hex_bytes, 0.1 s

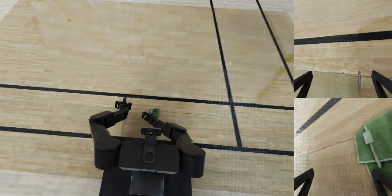R 17 1412 588, -36 67 65, 79 59 -17, 99. L -208 1319 675, -18 65 74, 96 27 0, 99. Camera 1459, 1 88 48, 100 -1 0

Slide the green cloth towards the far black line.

83482D8047F58177C502380080080080080080002C
